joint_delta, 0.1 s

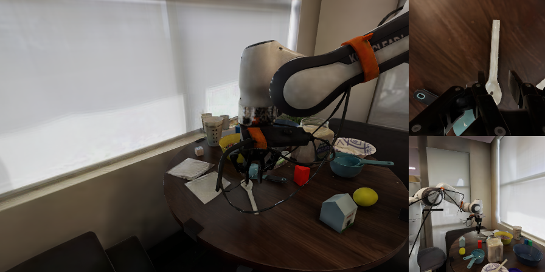R joints 2 8 19 -111 -3 119 66, 554 211 66, 0 3 -100, 67 74 2, 34. Camera 299 616 407, 68 -62 -39, -70 -71 -8

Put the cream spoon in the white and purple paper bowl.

R507521499519478493529500
